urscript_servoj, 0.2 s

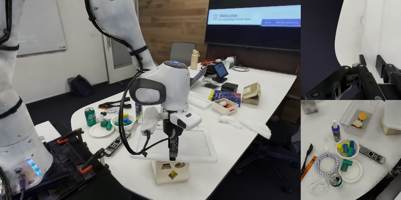R joints -16 25 -20 -137 22 161 -3, 386 -312 178, 1 -1 -100, 79 61 0, 23. Camera 0 -570 635, 65 62 -44, 69 -73 -1
servoj([-0.2738, 0.4356, -0.3522, -2.3954, 0.3855, 2.8079, -0.0579])
rq_move(187)

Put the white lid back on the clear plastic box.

servoj([-0.2459, 0.3970, -0.3799, -2.4181, 0.3608, 2.7754, -0.0291])
rq_move(255)
